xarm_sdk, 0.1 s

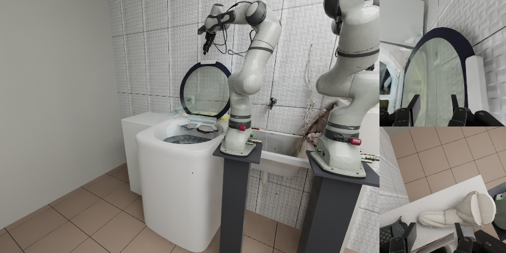R 287 -366 475, -19 -23 -96, -89 45 7, 53. L 545 621 653, 45 42 -78, 89 -11 45, 44. Camera -951 78 513, 86 40 -31, 42 -91 -1
right.set_servo_cartesian([286.8, -365.7, 474.8, 175.7, -16.7, -115.4])
right.set_gripper_position(506)
left.set_servo_cartesian([545.1, 620.7, 652.6, 150.1, -25.2, 96.4])
left.set_gripper_position(426)

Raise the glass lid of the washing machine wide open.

right.set_servo_cartesian([283.5, -366.4, 495.3, 178.5, -9.6, -115.5])
right.set_gripper_position(505)
left.set_servo_cartesian([545.0, 620.7, 652.6, 150.1, -25.2, 96.4])
left.set_gripper_position(425)
